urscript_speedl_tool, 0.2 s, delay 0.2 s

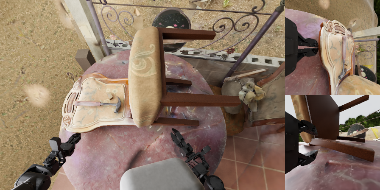R 138 886 198, -49 15 86, -1 98 -18, 64. L -497 904 195, 11 60 79, 99 0 -14, 0. Camera 960, -6 88 47, 100 6 0

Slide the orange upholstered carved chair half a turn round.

speedl(in_tool([-0.004, -0.001, 0.022, 0.00, 0.00, 0.00]), a=5) # right
rq_move(75) # right
speedl(in_tool([0.033, -0.029, 0.046, -0.03, -0.01, 0.06]), a=5) # left
rq_move(255) # left
